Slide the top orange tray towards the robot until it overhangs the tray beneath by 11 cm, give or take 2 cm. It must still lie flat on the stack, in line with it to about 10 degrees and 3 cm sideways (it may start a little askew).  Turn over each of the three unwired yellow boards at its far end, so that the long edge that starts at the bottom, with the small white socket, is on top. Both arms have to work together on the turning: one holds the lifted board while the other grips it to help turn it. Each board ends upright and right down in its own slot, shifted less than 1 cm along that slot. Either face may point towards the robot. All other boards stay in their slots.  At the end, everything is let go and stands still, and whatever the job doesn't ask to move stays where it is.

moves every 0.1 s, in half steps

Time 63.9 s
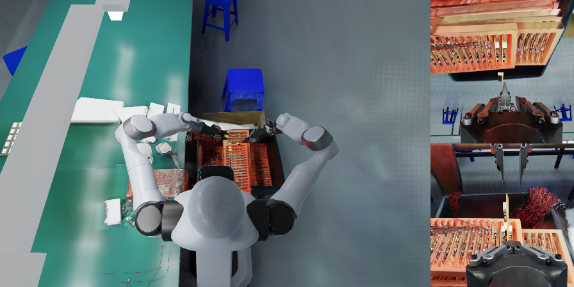C563 R546822420430571499499500600002e610706357 L527806420584554501499500600030e423703369

R502490501500500513500
R502492501499500510500
R502496501
R504498501
hold
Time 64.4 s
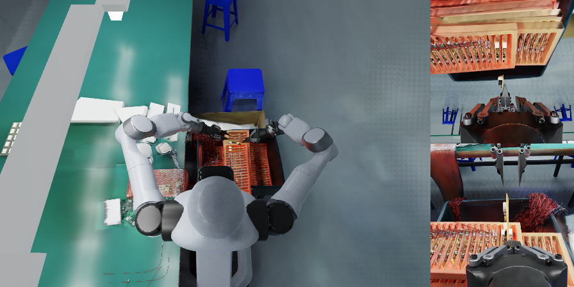C563 R547821420426567499499501600002e611709356 L527806420584554501499500600030e423703369

hold
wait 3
L503508499500500500484
L505516497500500500484
L505512497500500500489
L505510497
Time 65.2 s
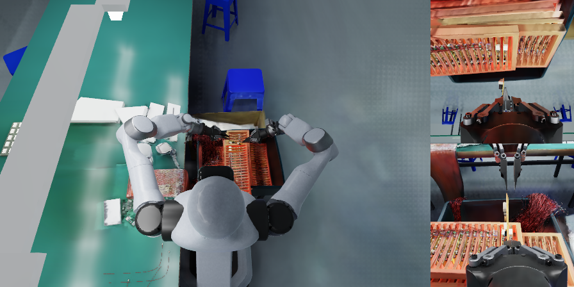C563 R547821420426567498499501600002e611709356 L527808420584555501499500600014e423704369

L505512497
L506514496
L505514497
L504514499
L505512497
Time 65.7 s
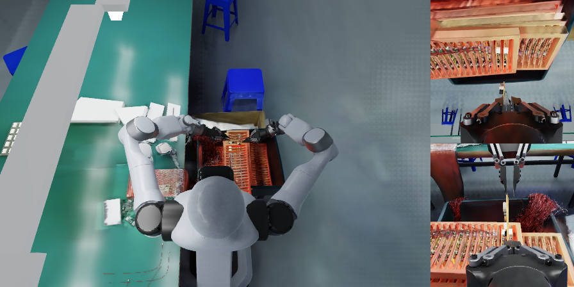C563 R547821420426567498499501600002e611709356 L528811419584554501499500600014e424706370

L505510497
L503506499e494512498
Le494510498
L501498503498500499486
L501498503498500499486
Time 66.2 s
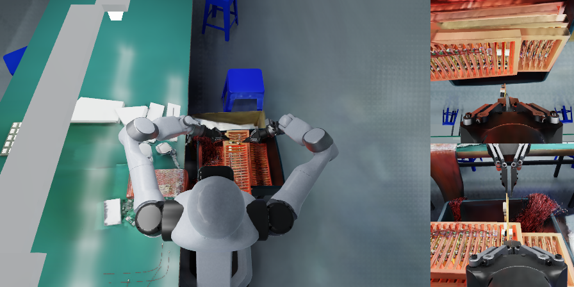C563 R547821420426567498499501600002e611709356 L528812419584555500499501600007e424708369

L502498501500500500494
hold
hold
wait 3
R498500499500500500520
R498500499500500500520
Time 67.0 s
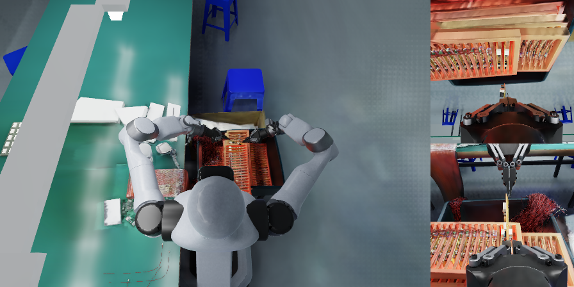C563 R547821420426567499499501600010e611709356 L528812419584555500499501600001e424708370

R500500500500500500515
hold
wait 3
R503498499
R506496500
R508494501
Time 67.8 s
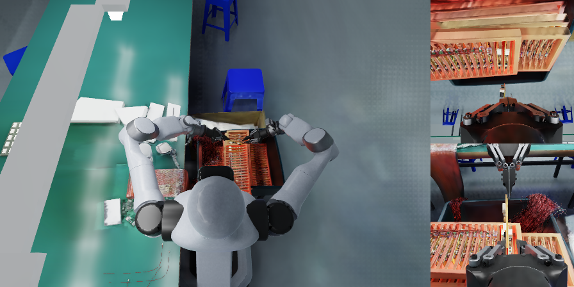C563 R547820420426567498499501600020e611709356 L529812419584555500499501600001e424708370

R508494501
R508494501
R508494501 L499500502485488499500
R509494499 L499500502468478500500
R509494499 L501502496463478498500
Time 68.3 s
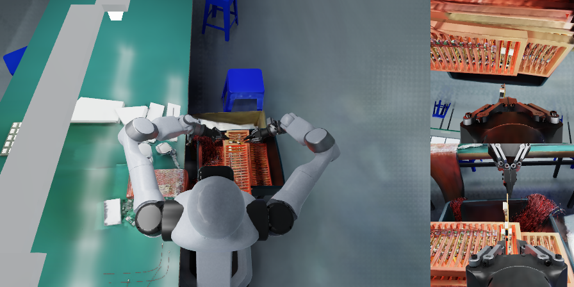C563 R549819420426567499499501600020e612708355 L529812419584555501489516598001e423709369

R509494499 L501502496465478499500
R507494498 L498504499466478500500
R504496499 L501500498444464498500
L501502496420450499500
L501502498414444499500
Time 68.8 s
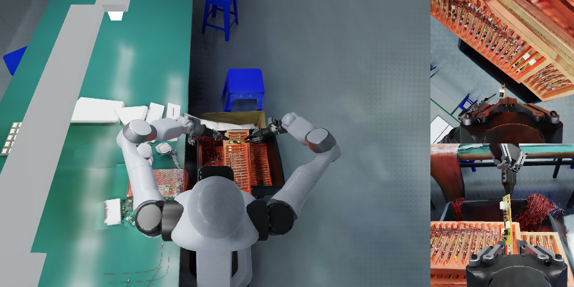C563 R550818420426567499499501600020e613707355 L528812419584555500463557574001e420711368

L501502498414444499500
L502502494415446497500e498502499
Re508506494 L501500496415446497500e504494501
Re508506494 L498506493415448502500
L500502494416446500500
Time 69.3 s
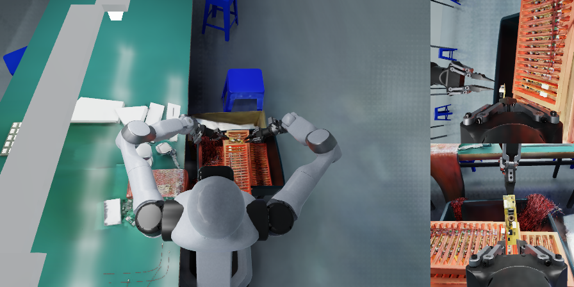C563 R550818420426567499499501600020e614708354 L528812420584554502448582475001e419713368

L500500494414446499500
L499500496412446499500
L499500496408444499500
L499502496406442499500
L502500494406440499500
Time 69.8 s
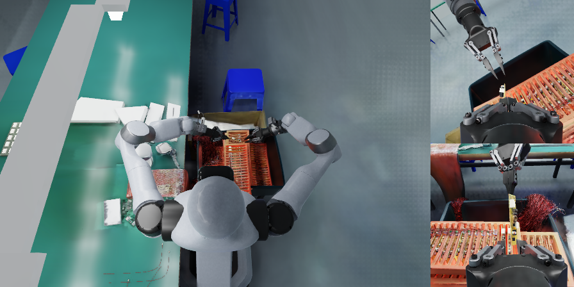C563 R550818420426567499499501600020e614708354 L528812420584554502482530406001e418713367

L500502494408442499500
L502500492450470498500
L503500497490494499500e502498501
Le506494502
hold
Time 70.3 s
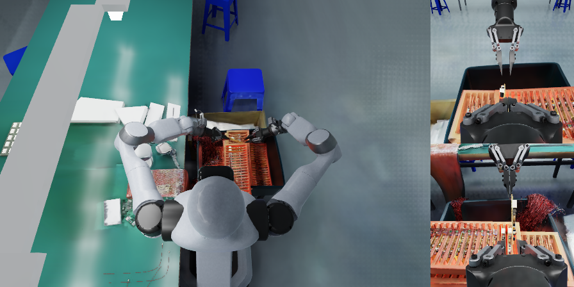C563 R550818420426567499499501600020e614708354 L528812419584555501502499400002e417714367

hold
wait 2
R494508500500500500492
R487516500500500500492
R485520499499500502495
R485518501
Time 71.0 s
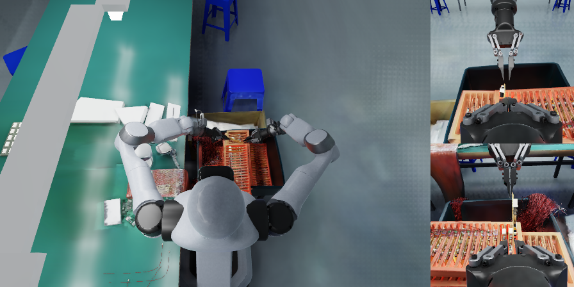C563 R548821419426567498499501600013e612710355 L528812419584555501502500400002e417714367

R486518504
R484516503 Le509488505
R491510503 Le509488505
R497502503
R499498504501500503487
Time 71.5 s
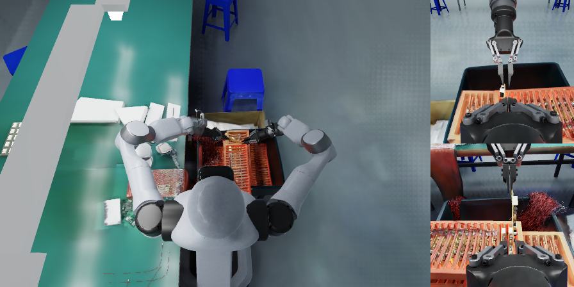C563 R546824420425567498499501600010e611712356 L529812419584555501501500400002e418713367

R497498503501500503487
R499500502500500500494
hold
hold
hold
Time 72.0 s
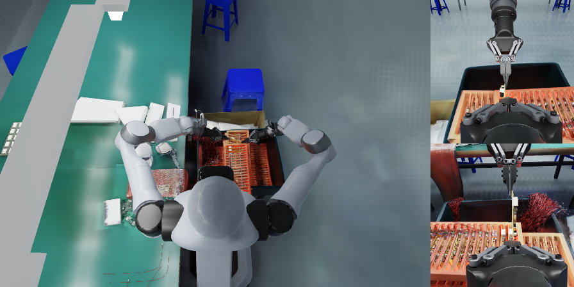C563 R545824420425566498499501600002e611713356 L528812419584555501502499400002e418713367

L500498500500500500529
L500500500500500500529
L501500498501500498522
L501500498501500498506
hold
